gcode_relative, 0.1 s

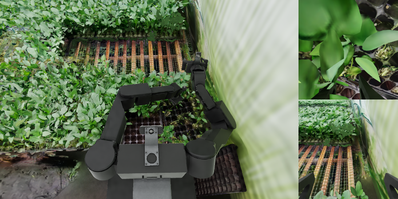R 604 -271 409, 98 -1 -21, -1 -100 1, 99. L 459 -164 147, 4 -2 -100, -80 -60 -2, 31. Camera -184 8 1218, 53 -1 -85, -2 -100 -1

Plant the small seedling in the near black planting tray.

T2 G91 G1 X0.6 Y-0.4 Z-4.8 A0.4 B-0.7 C0.2 S32.0
